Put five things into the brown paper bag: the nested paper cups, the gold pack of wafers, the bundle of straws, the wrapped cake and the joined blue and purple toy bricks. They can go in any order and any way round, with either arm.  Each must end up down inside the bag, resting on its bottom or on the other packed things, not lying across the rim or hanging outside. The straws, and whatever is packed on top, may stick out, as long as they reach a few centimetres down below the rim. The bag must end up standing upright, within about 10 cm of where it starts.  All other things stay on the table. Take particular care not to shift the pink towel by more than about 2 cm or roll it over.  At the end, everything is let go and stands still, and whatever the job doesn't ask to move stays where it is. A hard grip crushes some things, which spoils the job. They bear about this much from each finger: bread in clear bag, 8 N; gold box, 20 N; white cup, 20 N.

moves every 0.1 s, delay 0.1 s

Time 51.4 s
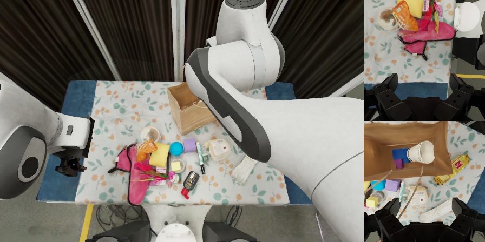C567 R531645332507600498593494536085e547552219 L425645284502600499499499400085e425559166

R519521450502500506500
R515528453503500506500
R511534458503501506500
R507537461503501505500
R503540466502502505500
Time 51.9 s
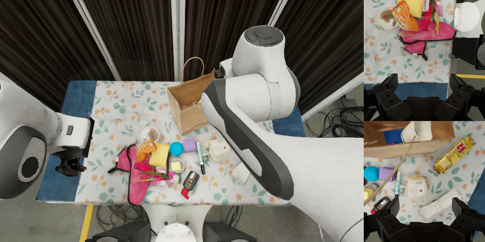C567 R538655319505600498594496533085e550550209 L425645284502600499499499400085e425559166

R501541469502502505500
R498541473502503505500
R496542477502503505500
R494544480502504505500
R493547484502504504500
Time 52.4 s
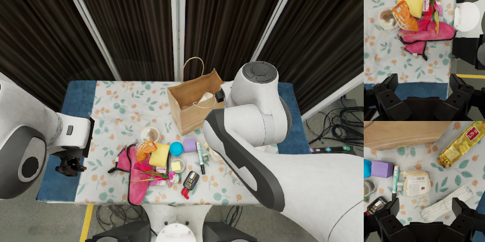C567 R539670311504600499595496531085e550550209 L425645284502600499499499400085e425559166

R492547486501504504500
R491543488501504504500
R491536489500503504500
R491524492501503504500
R490518492501502504500
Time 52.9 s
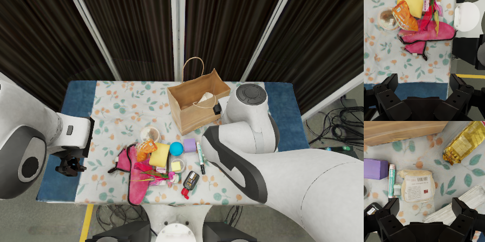C567 R539686308504600499596497529085e549551216 L425645284502600499499499400085e425559166

R490515493501502504500
R490514492501502504500
R491513491501502504500
R491513491501502504500
R491512491501502503500
